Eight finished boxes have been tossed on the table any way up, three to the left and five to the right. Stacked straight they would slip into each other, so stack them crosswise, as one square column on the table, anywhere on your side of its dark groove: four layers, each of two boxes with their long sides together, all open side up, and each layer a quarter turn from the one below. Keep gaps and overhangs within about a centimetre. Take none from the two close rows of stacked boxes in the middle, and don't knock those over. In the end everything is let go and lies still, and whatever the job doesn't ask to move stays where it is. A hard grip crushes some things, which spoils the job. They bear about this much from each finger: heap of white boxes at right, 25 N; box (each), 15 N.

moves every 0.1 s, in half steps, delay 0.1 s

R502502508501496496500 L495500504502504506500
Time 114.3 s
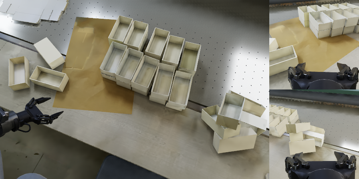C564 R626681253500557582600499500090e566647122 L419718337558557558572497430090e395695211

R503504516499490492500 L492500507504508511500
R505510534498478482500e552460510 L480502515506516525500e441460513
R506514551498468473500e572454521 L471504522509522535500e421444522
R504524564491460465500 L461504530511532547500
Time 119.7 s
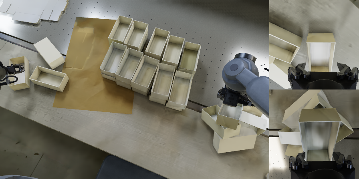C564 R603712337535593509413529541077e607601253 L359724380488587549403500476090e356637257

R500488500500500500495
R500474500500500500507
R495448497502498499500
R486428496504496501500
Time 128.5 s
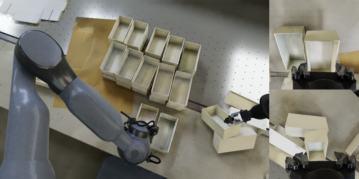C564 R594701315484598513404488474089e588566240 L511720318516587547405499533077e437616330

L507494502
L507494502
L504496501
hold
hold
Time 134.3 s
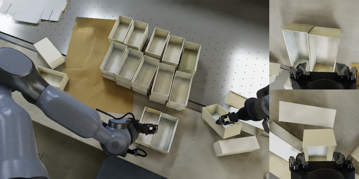C564 R591716319484598512405488471077e590574249 L515725319541583538410530532085e410629325

R491398505503494503500 L444432535495492504500
R482402504505488509500 L421442553492488509500
R456416502512474517500 L403456572493482511505
R435424502519462525500 L398464580493480511505
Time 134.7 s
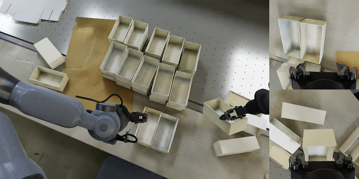C564 R586695319476596513410483460077e589567240 L499712329533587536406526523086e392622314

R413446499523458530500 L391476586491476511500
R407466499525458532500 L390480589491474511500
R396486496525458530500 L390486589493474511500
R391500500528460527500 L390488589495474510500
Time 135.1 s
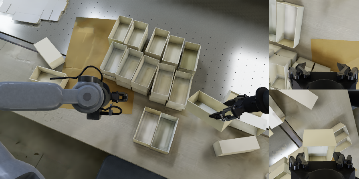C564 R568686319452585519433477430077e595568234 L476709345519592534402518506089e378621302

R384520498528462522500 L389494587493472511500
R384534500529466518500 L388496587492472509500
R386554499527468512500 L388498589494472508500
R389568501527472506500e516548548 L388500587494470508500
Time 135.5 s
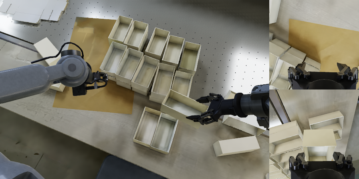C564 R545692321437574523456490411077e600576238 L453708363506595532402510486089e373622297

R410580496520480502500e509548554 L387506585494470506500
R430582493511486503500 L385508586494470506500
R464568493504492501500 L385512586494470506500
R480548492 L387514585496470506500
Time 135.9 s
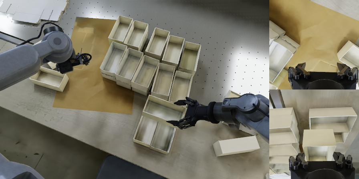C564 R532707322434571524466500406077e601583246 L431709381495596528406505466089e373622297

R492522496 L387520585496468506500
R495508497 L388524583495468504500
L390530582494470502500
L388536583494470502500e548494550
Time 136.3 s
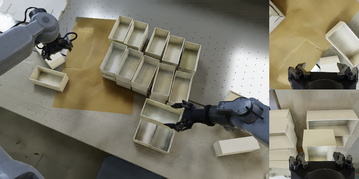C564 R532710321434571524466500406077e601586249 L413712396488596524414502449089e378621303

L405544569497474503500
L417548556497478503500
L447544530496488501500
L467532515499494503500
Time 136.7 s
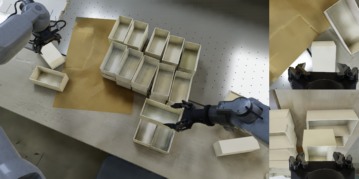C564 R531710321434571524466500406077e601586249 L397721409485597519423500436089e387622311

L487518504
L496508499
hold
L499504498
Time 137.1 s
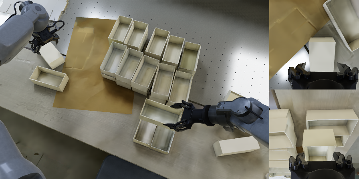C564 R531710321433571524466500406077e601586249 L394724411484597518424500435089e389624313

L499504498
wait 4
R500506500 L498506501
R500512500 L496512501
R499524498 L494526502
R502532499 L491536505
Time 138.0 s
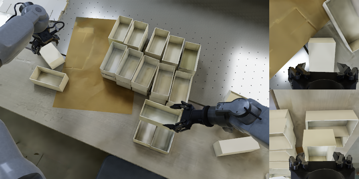C564 R531711321433571524466500406077e601587250 L394726411484597518424500435089e390624314

R501534497 L491536505
R504532499 L489532506
R504522501 L493520504502500499495
R504514501 L494512502501500502495
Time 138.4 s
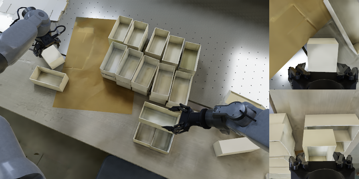C564 R530717321433571524466500406077e601590252 L393733412484597519424500435089e392627316

R503508503500500500514 L496506499501500502494
R503506501500500500513 L497502499500500500494
R504502501499500498510 L498500501500500500494
L498500501500498500494
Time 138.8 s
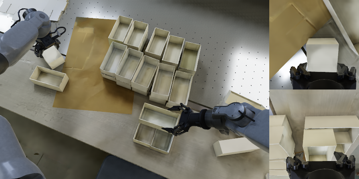C564 R531719321433571524466499406088e601591253 L392734412484597519424500435081e392628316

L498500501500498500494
L500500500500500500494
L500498500500500500494
L500498500500500500495
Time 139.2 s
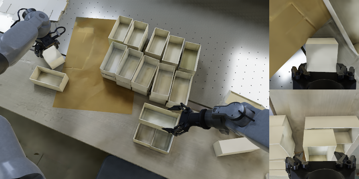C564 R531719321433571523466500406089e601591253 L392734412484597519424500435077e392628316

L500500500500500500495
L500500500500500500507
hold
R504490499 L500486500
R508478498 L500474500
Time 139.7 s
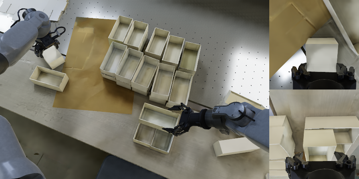C564 R531718321434571523466499406089e601590253 L392734412483597518424499435077e392627316

R513456496 L503448503503500497500
R519440494501502502500 L505430503506502492500
R500436500494514508500 L520418504515506476500
R480442504490524514500 L534418501524508463500
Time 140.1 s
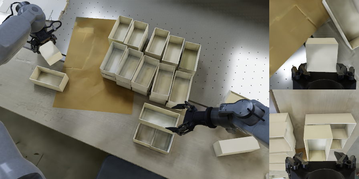C564 R533710320433571524464498407089e602586248 L393723412488597522424505436077e386624311

R451448505482530523500 L544424494529508453500
R434452511478538528500 L557430488531510448500
R427458515475538531500 L561438476531512448500
R425462514473538534500 L566442470531512448500
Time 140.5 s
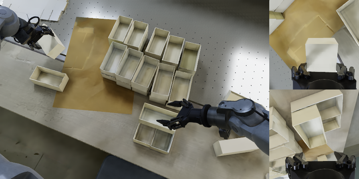C564 R524699322429563531444477420089e604585243 L401707411523588542429544446077e370626293

R427468520473536538500 L569448461529510448500
R425470516469534542500 L570452456527510449500
R432472522466530543500 L575460446526510451500
R432470524464524545500 L574470438524508452500
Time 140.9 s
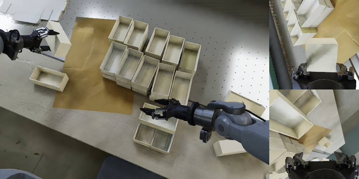C564 R507691328422548539438440450089e607592246 L417694403559557558453582467077e360633273

R442468534462518546500 L578478428521508455500
R445468539460512545500e504560537 L579480426520508458500
R452470547459504541500e492556547 L583484418518506458500
R455468550456496540500 L581488414517504461500
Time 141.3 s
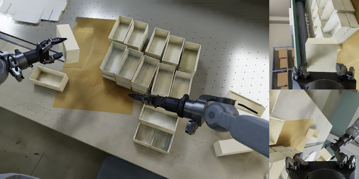C564 R496683335412532535459411478089e606601253 L433687389575524562481597484077e357636261

R457480550464492526500 L585492407513504464500
R454492545474492517500 L587492404512504467500
R459502528486494509500 L587498400511502469500
R465510516494496502500 L588500397510500472500
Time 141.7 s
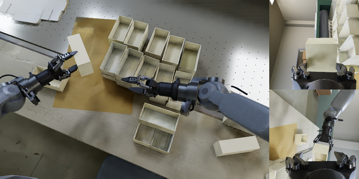C564 R488680344406525524473404495089e601607263 L450684371578498562506600497077e356638257

R480506504 L589502393506502475500e502508508
R492502501 L588504391507502477500e507504534
L573502409506500481500
L564508418502500487500
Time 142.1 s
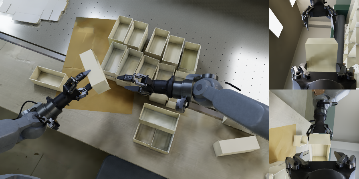C564 R486680344406525523474404496089e598608266 L464684353576482562521598503077e357638261

L541504446501500491500
L529508461499502496500
L511504484
hold
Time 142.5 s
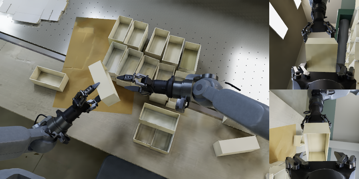C564 R486681344406525523474404496089e598608266 L472686342575478563526597504077e359636271

L501496502
hold
hold
hold
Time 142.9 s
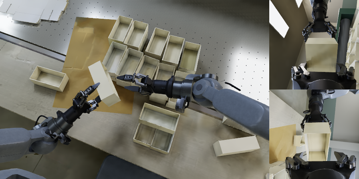C564 R486681344406525523474404496089e598608266 L472685343575477563526596504077e359638269

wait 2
R490504503
R483506506
R463512510
R449516517
R445516512
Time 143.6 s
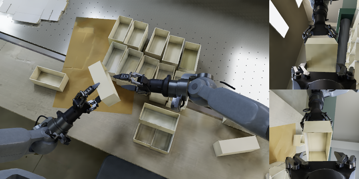C564 R480683347406525524474404497089e595610269 L472685343575477563526596504077e359638269

R450514508
R466510505501500502495e492526513
R480506502501500502495e500526506
R494504502501500502494
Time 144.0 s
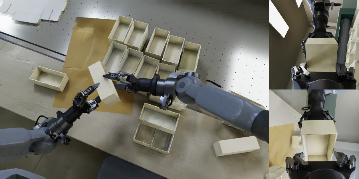C564 R472685348406525523474404496087e591613273 L472685343575477563526596504077e359638269

R501500504502500499494
R501498502500500500494
R501498502500500500494
R501498502500500500494
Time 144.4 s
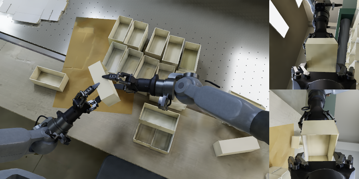C564 R472685348406524523474403496079e592614273 L472685343575477563526596504077e359638269

R500500500500500500494
R500500500500500500494
R500500500500500500495
R500500500500500500495 L500500500500500500514
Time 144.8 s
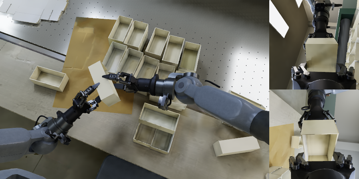C564 R472685348406524523474403496077e592614273 L472685343575477563526596504077e359638269

R500500500500500500507 L500500500500500500513
L500500500500500500510
hold
hold
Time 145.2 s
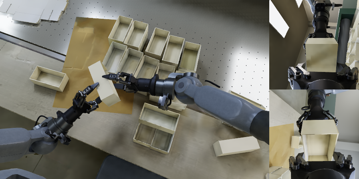C564 R472685348406524523474403496077e592614273 L472685343575477563526596504089e359637270

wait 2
L491504492
L482506485
R513496502 L465516469e489488468
R526492502 L450522457
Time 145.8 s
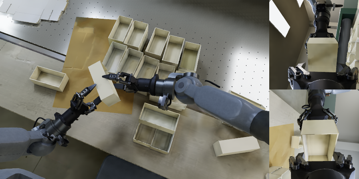C564 R472685348406524523474403497077e592614273 L469685340575476562527596505089e359634271

R555486501507498496500 L439528480491490505500
R577484496510496492500e541486464 L451528499485486511500
R587486478522488482500e544472454 L463526523474480517500
R586488459534480474500 L466530543464474520500
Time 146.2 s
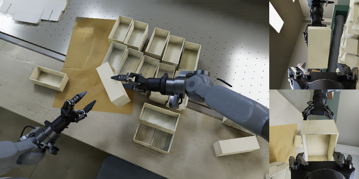C564 R485684345406530519467406486077e597610267 L458694338570492571518598494089e355635250

R575490446538474469500 L469520554461472521500
R567494440539474466500 L467520561457472524500
R557498437542472467500 L466512564455476523500
R552502433542470467500 L464512562453480524500
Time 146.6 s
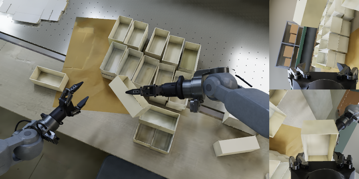C564 R498684332413548512453426452077e603600256 L450702351552530580505592462089e355633242

R547506432541472465500 L457508562456484525500
R543508431543472465500 L455506563456486525500
R540514430543470465500 L441508565454488528500
R540518428541470465500 L435506564452492528500
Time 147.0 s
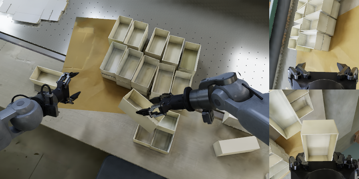C564 R507688320424564511451455426077e606591246 L441707360537563568495574433089e355633249

R536530429539472466500 L426508562455494529500
R534538430537472467500 L421508560455496529500
R523550442530478475500 L411514550456498531500
R515556457522484482500 L409514549458500533500
